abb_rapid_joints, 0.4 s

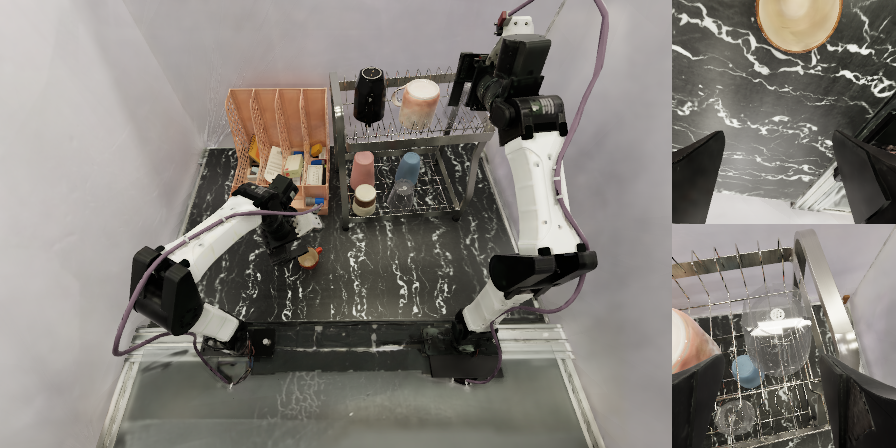R joints 5 98 125 -45 12 4, 466 -293 441, 95 -12 -29, -13 -99 0, 78. L joints -27 87 69 -67 6 41, 229 191 121, 5 -14 -99, -94 -35 0, 88. Camera -125 11 849, 51 2 -86, 0 -100 -3
T_ROB_R: MoveAbsJ [5.2,98.4,125.3,-45.0,12.0,4.5], vmax, fine, tool0;
T_ROB_R: g_MoveTo 78.4;
T_ROB_L: MoveAbsJ [-27.0,87.1,69.3,-66.7,6.0,41.2], vmax, fine, tool0;
T_ROB_L: g_MoveTo 88.3;

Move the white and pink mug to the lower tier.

T_ROB_R: MoveAbsJ [9.3,86.9,108.4,-32.7,3.9,1.5], vmax, fine, tool0;
T_ROB_R: g_MoveTo 79.0;
